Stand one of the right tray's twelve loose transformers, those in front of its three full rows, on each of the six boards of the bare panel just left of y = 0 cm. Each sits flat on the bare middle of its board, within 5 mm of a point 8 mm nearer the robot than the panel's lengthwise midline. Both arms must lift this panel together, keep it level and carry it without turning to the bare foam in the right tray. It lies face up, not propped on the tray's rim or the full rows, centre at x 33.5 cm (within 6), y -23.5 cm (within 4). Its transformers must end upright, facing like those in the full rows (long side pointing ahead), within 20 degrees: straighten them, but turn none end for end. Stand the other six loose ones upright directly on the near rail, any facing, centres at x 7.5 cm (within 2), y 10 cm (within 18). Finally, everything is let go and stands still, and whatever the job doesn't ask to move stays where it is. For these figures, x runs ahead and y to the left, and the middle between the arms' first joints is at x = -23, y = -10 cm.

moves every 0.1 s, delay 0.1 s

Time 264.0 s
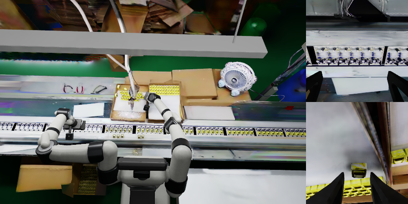C561 R505818433518590540409500541036e532732341 L375795358499600500400499502089e389698297

R497500500
hold
hold
hold
R500500501500500501474
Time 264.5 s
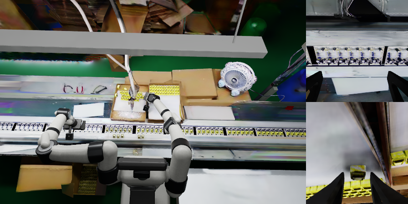C561 R505819433519589541409500541036e531733341 L375795358499600500400499502089e389698297

R500500500500500501474
R499499500500500500485
R501500500500500500493
R500500501500500500493
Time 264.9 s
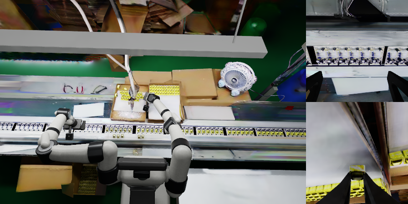C561 R504819433518589541409500541018e531733341 L375795358499600500400499502089e389698297

R501500501500500500493
hold
hold
R499494498
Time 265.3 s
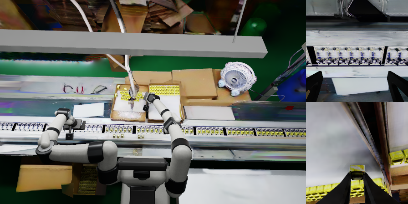C561 R505819433518589541409500542018e532733341 L375795358499600500400499502089e389698297

R499489497
R498483491
R499478486
R498482469500497499490
